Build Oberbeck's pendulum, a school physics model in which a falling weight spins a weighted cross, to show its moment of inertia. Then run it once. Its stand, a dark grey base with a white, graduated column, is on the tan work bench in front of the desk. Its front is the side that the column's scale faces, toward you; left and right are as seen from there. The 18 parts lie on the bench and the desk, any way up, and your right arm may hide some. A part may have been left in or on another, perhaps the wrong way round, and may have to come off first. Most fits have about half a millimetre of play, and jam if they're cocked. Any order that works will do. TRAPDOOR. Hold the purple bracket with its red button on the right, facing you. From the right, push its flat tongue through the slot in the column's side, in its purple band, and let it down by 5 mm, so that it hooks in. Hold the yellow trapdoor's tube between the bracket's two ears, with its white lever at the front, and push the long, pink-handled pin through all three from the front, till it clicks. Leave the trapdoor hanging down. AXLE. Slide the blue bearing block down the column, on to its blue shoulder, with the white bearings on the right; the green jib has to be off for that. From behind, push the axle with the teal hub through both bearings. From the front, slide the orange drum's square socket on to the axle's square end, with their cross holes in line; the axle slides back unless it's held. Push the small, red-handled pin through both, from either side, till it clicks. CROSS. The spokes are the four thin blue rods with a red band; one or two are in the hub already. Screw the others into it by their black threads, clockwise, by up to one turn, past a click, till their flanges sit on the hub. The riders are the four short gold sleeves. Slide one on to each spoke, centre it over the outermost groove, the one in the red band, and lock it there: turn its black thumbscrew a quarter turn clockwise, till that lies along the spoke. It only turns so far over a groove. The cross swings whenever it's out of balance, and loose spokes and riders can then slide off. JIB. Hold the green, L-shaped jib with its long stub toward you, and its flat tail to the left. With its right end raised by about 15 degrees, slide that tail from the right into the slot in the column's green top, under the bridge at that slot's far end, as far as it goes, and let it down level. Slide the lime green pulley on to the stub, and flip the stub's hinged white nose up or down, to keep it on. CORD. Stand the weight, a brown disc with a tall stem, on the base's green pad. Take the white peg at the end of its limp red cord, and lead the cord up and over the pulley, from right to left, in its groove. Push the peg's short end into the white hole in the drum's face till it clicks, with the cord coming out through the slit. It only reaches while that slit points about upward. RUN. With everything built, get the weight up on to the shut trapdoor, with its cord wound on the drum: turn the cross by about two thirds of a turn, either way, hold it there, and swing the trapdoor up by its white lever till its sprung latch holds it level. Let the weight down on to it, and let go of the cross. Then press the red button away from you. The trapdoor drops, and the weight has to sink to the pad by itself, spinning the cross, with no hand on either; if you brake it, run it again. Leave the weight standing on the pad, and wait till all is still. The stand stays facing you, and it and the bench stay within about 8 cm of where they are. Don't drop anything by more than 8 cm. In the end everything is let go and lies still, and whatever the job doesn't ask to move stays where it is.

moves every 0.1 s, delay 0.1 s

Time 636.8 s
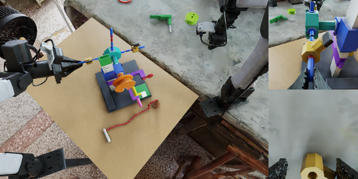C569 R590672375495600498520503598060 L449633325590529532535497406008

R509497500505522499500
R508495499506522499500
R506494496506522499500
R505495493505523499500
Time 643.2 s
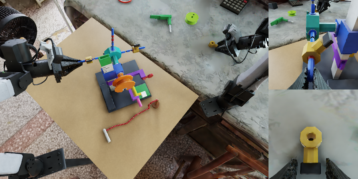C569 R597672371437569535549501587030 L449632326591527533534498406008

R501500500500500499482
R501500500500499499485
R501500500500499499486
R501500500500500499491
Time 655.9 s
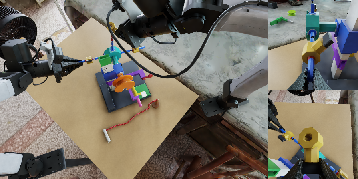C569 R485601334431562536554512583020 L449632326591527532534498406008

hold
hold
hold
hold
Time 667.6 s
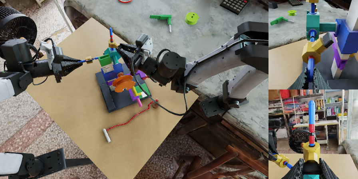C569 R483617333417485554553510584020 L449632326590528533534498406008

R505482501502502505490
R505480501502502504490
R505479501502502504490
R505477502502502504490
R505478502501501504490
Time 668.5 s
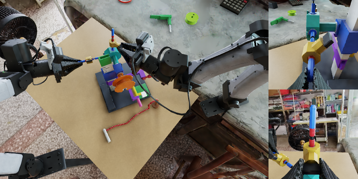C569 R484616333416489554553508584020 L449632326590528533534498406008

R502477502501501505490
R502478501501501506490
R502478501501501506490
R502478501501501507490
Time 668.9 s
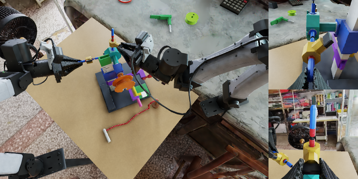C569 R484616333416491554553508584020 L449632326590528533534498406008

R502478502501501507490
R502478502501501507490
R502479501501501507490
R502479501501501508490
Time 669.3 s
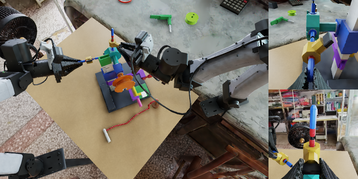C569 R483615333416492554553507584020 L449632326590528533534498406008

R502480501501501508490
R502480501501501508490
R502484501501501506490
R500502501
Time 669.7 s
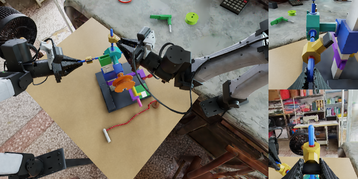C569 R484606333418482554552512584020 L449632326590528533534498406008

R498516501499500495490
R498516501499500495490
R498514501499500495490
R499512500498500495490
R499511500498499495490
R499511500497499495490
R498511500498499494490
R498511500498499494490
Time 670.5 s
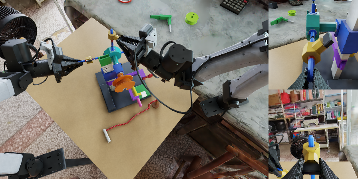C569 R484606333418482554552513584020 L449632326590528533534498406008

R499510500498500494490
R499509500498500495490
R499506500499500496490
R499504500
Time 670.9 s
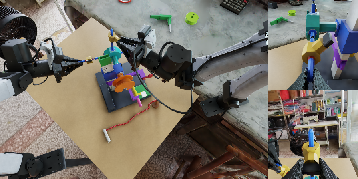C569 R484609333417486554553511584020 L449632326590528533534498406008

hold
hold
R500498500
R500497500
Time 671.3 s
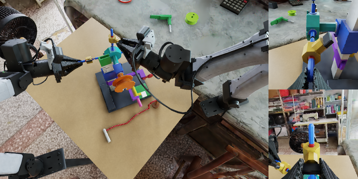C569 R484610333417488554553511584020 L449632326590528533534498406008

R500498500
R500498500
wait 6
R500499500487498510490
R500499500473496519490
R500499500462494526490
R500500499456493530490
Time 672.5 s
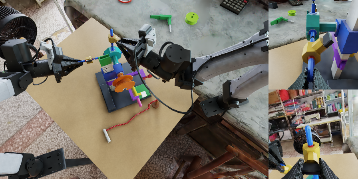C569 R484610333417488555549532581020 L449632326590528533534498406008

R500500499454492532490
R500500499452492533490
R500500498452492533490
R500500498451492533490
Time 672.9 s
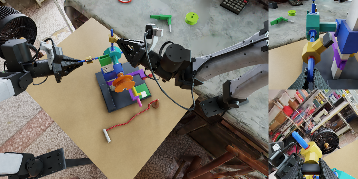C569 R484610334418488556529576558020 L449632326590528533534498406008

R499499498451491534490
R499499498451491534490
R499498497451491535490
R499497497451491535490
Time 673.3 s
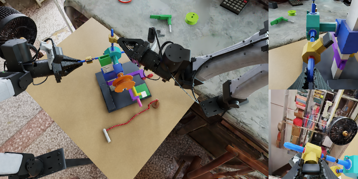C569 R484611334418490557500599516020 L449632326590528533534498406008

R500497497465493526490
R500496497478495517490
R500496496489497510490
R499495496494497507490
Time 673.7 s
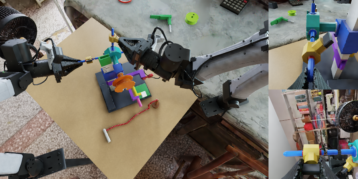C569 R484611335419492558482598489020 L449632326590527533534498406008

R500500500500500500490
hold
hold
hold
R500510502500501496523
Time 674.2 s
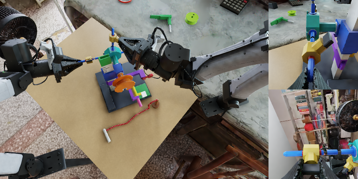C569 R484611335419492558482598489020 L449632326591527533534498406008

R501521504501502491523
R504519503501503492516
R506519501502503492500
R513523497502504490500
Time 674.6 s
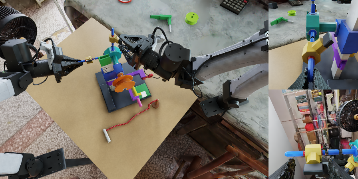C569 R484611335419491558481598489041 L449632326591527533534498406008

R521527493501504489500
R523521487502503489500
R521513484502502489500
R513510488503501488493
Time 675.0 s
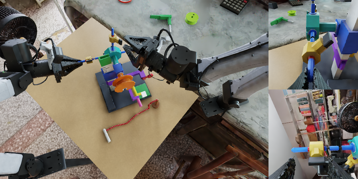C569 R490608332420488559478597489041 L449632326590527533534498406008

R507515493504501484493
R501522497504502480500
R497522498505501479500
R496516498506500480500
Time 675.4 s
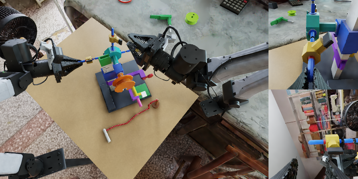C569 R492604331420489559479597490035 L449632326590527533534498406008

R495511499507500481500
R495512500508500481500
R495514500508500480500
R496515501508500480500
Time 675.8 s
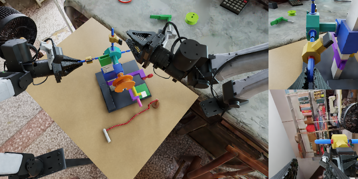C569 R491600331420491560484598494035 L449632326590527533534498406008

R496514501508499480500
R495513502509499479500
R495514503510499478500
R493519505511498475500
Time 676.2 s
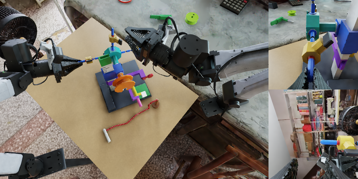C569 R491596332420493560490600499035 L449632326590527533534498406008

R491523506511498473500
R490525507512497471500
R490526507513496470500
R490529510515496467500
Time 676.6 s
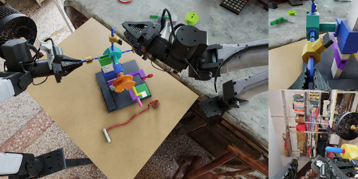C569 R489594334420497560502600508035 L449632326590527533534498406008

R490530511516495465500
R489532513516495464500
R489535514516494463500
R489541516515494462500
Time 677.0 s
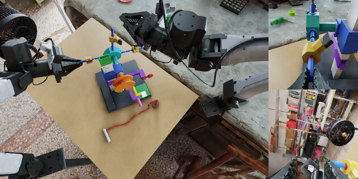C569 R488591340420503560519596521035 L449632326590527533534498406008

R490544517515493461500
R491546517514492461500
R492547518514491461500
R494549518513490461500
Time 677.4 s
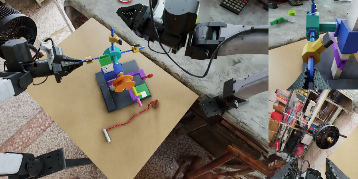C569 R487593347420513559539585535035 L449632326590527533534498406008

R496551519512490461500
R497552520511489462500
R499553520511488462500
R501554521510487462500
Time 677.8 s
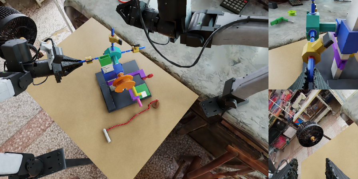C569 R486597355422524558556568547035 L449632326590527533534498406008

R503554521509486462500
R504555521508484463500
R506556521507483464500
R509559521505482464500
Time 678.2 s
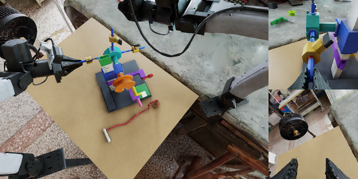C569 R487603365425537556566548558035 L449632326590527533534498406008

R511560521504481464500
R513560521503479465500
R516561520502478467500
R519562519501476468500
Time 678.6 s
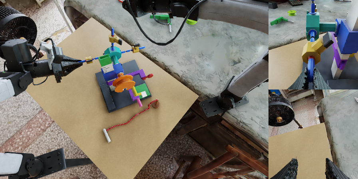C569 R490611376430550551568526569035 L449632326590527533534498406008

R521564517499475469500
R516555508497479475500
R518554505496478477500
R520554506496477479500
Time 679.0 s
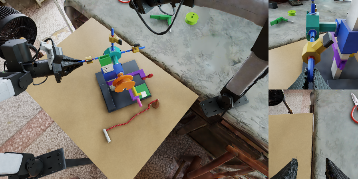C569 R496619385433561544561511579035 L449632326590527533534498406008

R519550505495479481500
R524553508494479482500 L502487501
R526554505493476483500 L505474502
R524552504492477484500 L506468502
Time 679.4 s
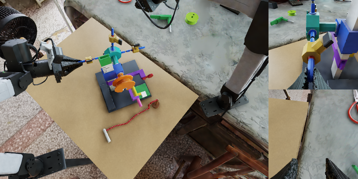C569 R501625393435567536550502587035 L449632326590528532534497406008

R528553504492476486500 L511458504
R529553501491475488500 L515452506
R530551499490475490500 L517451506
R532550499490475493500 L521454507
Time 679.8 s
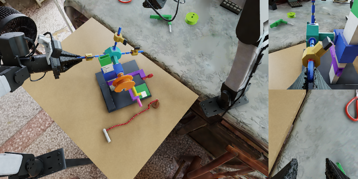C569 R510632402436572528537496593035 L452622327591527531533497406008

R533549497490474495500 L522460508
R532548495490475497500 L521466508
R533546494490476500500 L523470509498497501500
R533545492491476503500 L525473510498498500500
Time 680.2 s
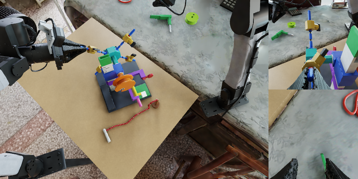C569 R521639410434573519521493598035 L459612329591527532533500406008

R531543490491477505500 L525475511
R531541492492479507500 L522481511497499504500
R529538494494481509500 L519485509496499509500
R529536495495483510500 L516488508495499512500
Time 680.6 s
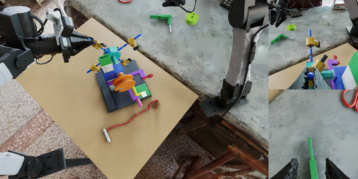C569 R532646417429569513508489599035 L467607332590531531534497406008

R519531488493486508500 L509491505497499510500
R516537486492487510500 L508492504497499512500
R514544484491488512500 L510492504496499515500
R513547484490489512500 L511491505496499515500
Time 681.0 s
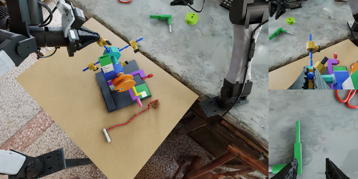C569 R540650422424563512500482598035 L471606334585543529534496406008

R502544482488492509500 L519492508496499517500
R489534481489494507500 L526493510495500519500
R483524479489494506500 L523493509497500515500
R483521478489494506500 L525497509499500510500
